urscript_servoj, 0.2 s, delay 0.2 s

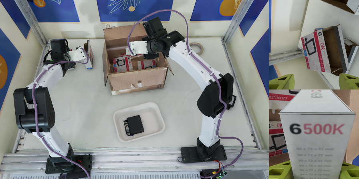R joints 29 108 109 -50 5 -70, 450 -75 248, 60 24 -77, 78 4 62, 37. L joints -1 101 73 -10 -7 75, 506 319 172, 78 12 -62, -57 -26 -77, 45. Camera -175 18 942, 51 -3 -86, -7 -100 -1
servoj([0.5145, 1.8932, 1.8965, -0.8751, 0.0918, -1.2141]) # right
rq_move(153) # right
servoj([-0.0172, 1.7597, 1.2700, -0.1761, -0.1246, 1.3046]) # left
rq_move(131) # left

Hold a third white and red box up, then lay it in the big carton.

servoj([0.4918, 1.9581, 1.7480, -0.6832, 0.2940, -1.2147]) # right
rq_move(185) # right
servoj([0.0267, 1.8339, 1.2883, -0.0741, -0.1284, 1.2554]) # left
rq_move(134) # left
